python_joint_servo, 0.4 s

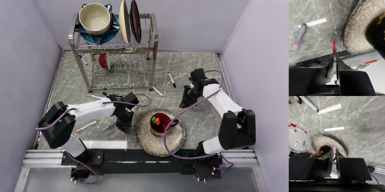R joints 7 83 57 -49 -13 23, 261 -217 104, 25 25 -94, -18 -94 -30, 10. L joints -51 89 54 -48 8 -40, 129 79 64, -3 -20 -98, -18 -96 20, 10. Camera -184 8 956, 51 -2 -86, -1 -100 2
right.servo_j([0.122, 1.449, 0.998, -0.847, -0.221, 0.401])
right.gripper.move(0.010)
left.servo_j([-0.882, 1.551, 0.943, -0.835, 0.141, -0.699])
left.gripper.move(0.010)

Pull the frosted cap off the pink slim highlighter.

right.servo_j([0.106, 1.744, 0.986, -0.864, 0.003, 0.124])
right.gripper.move(0.000)
left.servo_j([-0.914, 1.725, 0.937, -0.792, -0.021, -0.652])
left.gripper.move(0.000)
